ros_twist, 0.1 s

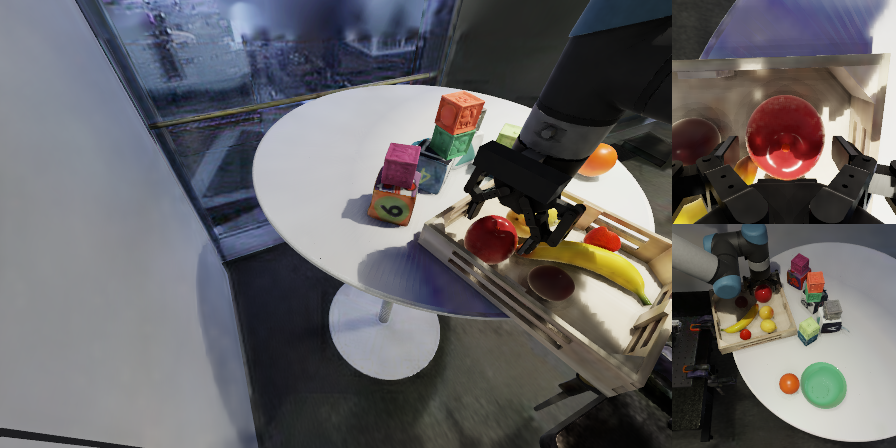R 439 183 57, 0 0 -100, 99 17 0, 82. Camera 284 534 378, 63 -28 -73, -41 -91 -1

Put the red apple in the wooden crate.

twist: {linear: {x: 0.034, y: -0.181, z: 0.132}, angular: {x: 0.00, y: 0.01, z: -0.81}}
gripper: {position: 0.085}
